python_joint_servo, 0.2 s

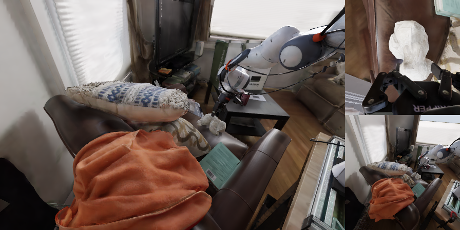R joints -15 78 -14 -66 51 120 -59, 627 -198 118, 2 48 -88, -7 88 47, 77. Camera 235 619 717, 57 -58 -58, -68 -73 7
arm.servo_j([-0.266, 1.353, -0.251, -1.160, 0.887, 2.099, -1.034])
arm.gripper.move(0.077)

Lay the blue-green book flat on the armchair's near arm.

arm.servo_j([-0.249, 1.240, -0.289, -1.240, 0.808, 1.990, -1.115])
arm.gripper.move(0.078)
